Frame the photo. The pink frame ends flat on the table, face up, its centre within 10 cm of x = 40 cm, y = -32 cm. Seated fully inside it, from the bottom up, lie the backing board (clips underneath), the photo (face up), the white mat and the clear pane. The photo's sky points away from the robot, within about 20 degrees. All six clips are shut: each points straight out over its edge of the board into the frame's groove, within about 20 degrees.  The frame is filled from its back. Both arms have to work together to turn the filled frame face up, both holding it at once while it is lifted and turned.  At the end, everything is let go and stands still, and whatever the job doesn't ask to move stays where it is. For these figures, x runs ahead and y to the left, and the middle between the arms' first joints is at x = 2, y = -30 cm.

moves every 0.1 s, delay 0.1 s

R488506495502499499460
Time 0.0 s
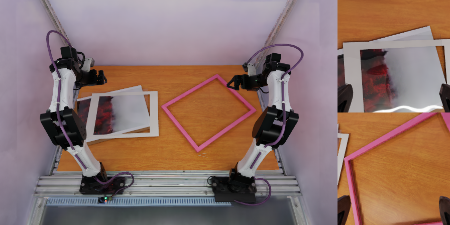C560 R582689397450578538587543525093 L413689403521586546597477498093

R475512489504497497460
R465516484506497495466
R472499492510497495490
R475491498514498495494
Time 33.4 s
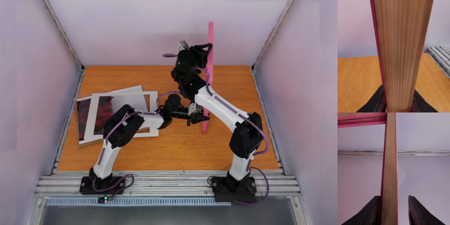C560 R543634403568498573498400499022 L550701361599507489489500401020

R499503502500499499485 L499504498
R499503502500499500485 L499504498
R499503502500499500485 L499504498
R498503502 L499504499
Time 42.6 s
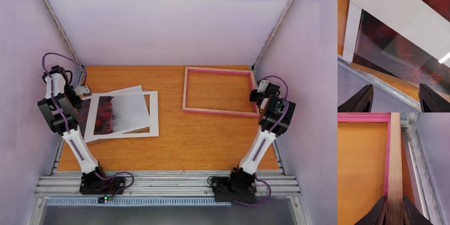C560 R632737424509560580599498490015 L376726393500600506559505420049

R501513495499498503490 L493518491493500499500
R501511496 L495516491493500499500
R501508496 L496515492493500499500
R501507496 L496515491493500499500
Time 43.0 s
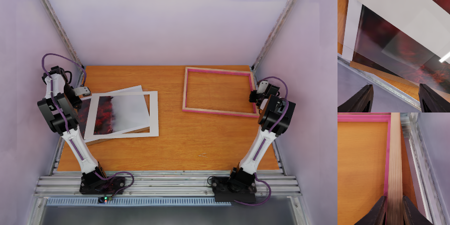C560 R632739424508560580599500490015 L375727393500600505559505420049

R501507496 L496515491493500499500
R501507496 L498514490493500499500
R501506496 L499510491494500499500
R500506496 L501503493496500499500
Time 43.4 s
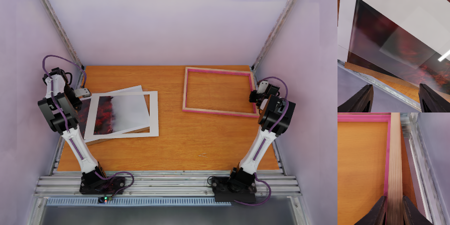C560 R632739424508560580599500490015 L374731393500600502559502420049

R500506496 L502499496
R498505497 L501498498
R497505497
R497505497
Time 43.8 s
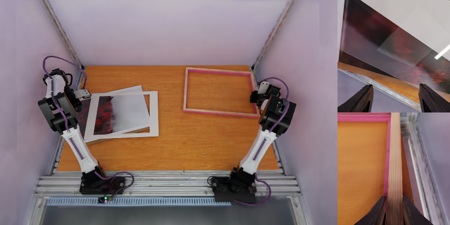C560 R633739424508559580600500490015 L374731391500600499559499420049

R497505497
R497505497
R497505497
R497505498
R497505498
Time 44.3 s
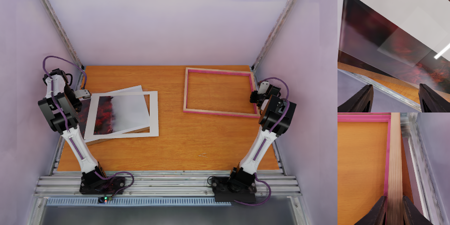C560 R633739424507559580600500491015 L374731391500600499559499420049

R498504498
R498504498
R499502499498500501528 L500499501500500500460
R500500500498500501528 L500499501500500500460
R500492497499500501525 L501499501500500500466
R502479496 L501501499500500500491
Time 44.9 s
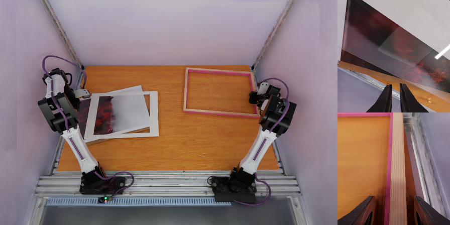C560 R632741423505561579600502492041 L374731392500600500559500420006

R503465492 L502502498
R502452488 L502502498
R488452486497511502500 L502502498
R475453488496519504500 L502502498
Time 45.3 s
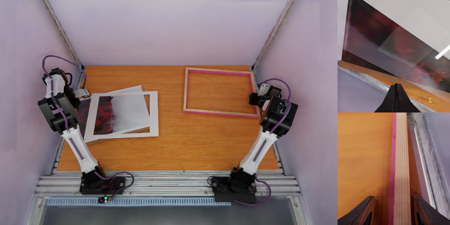C560 R630740419502565576600506492041 L374731392500600500559500420000

R463458489494527507500
R455464491492532509500
R454468490492535511500 L500498502
R459470486491538511500 L499497503
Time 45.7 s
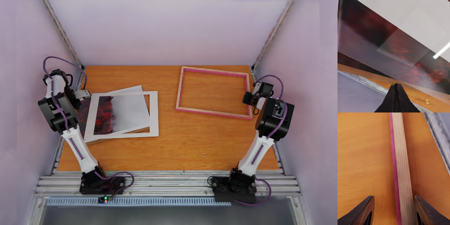C560 R617735413508574566596513474041 L374732390501600498559498420000

R464472482491541511500 L499497503
R466472480490542510500 L499497503
R467469482491543509500 L500497502
R467464486493543508500 L500497502
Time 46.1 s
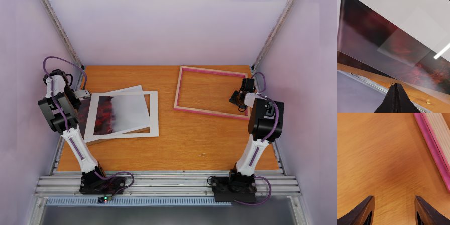C560 R599737406512587547582518446041 L374732391501600498559498420000

R464461489494542508500 L500497502
R463463487493541508500 L500497501
R463467484492541508500 L500497501
R461473481490541508500 L500497501
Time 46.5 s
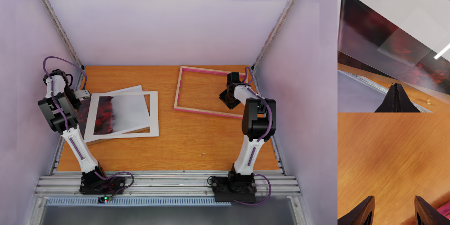C560 R584732401513594531558518421041 L374732391500600499559499420000

R460482478488540508500 L500497501
R458486477486539509500 L499497501
R455485477487539510500 L499497501
R452483478488538511500 L499498501
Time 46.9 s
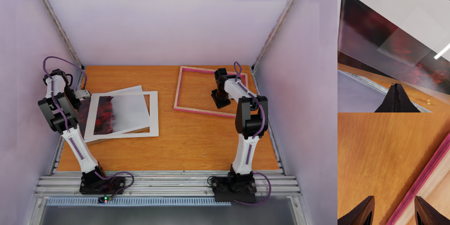C560 R570729395509599512527509404041 L374732391500600499559499420000

R458496482490534509500 L500498501
R465511485492528507500 L500498501
R480511492495520503500 L500498501
R490505498499513500500 L499498501
